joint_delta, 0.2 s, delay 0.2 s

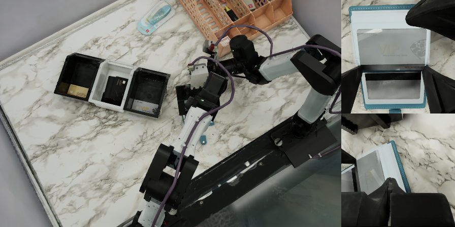R joints 15 103 33 38 -47 4, 319 -96 33, 39 84 -36, 70 -53 -48, 0. L joints -58 113 76 -27 -19 -33, 265 -45 31, 49 -18 -85, -36 -93 -1, 84. Camera 49 195 1062, 22 -14 -97, -53 -85 0

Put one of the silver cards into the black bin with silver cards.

R499502498485494498500 L486473467502494486494
